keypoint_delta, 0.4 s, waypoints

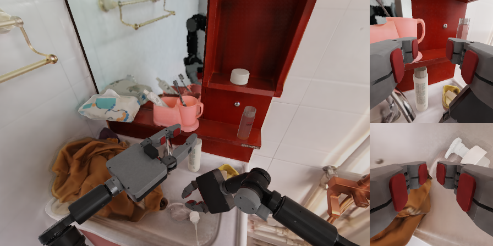R 12 787 410, -50 83 27, 39 49 -78, 24. L 7 416 455, 68 0 74, 73 4 -68, 61. Base. Camera 475, 0 63 78, 100 0 0

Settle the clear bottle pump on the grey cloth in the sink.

R503487496489487522510513478 L500500500503500497497499503 B500500500
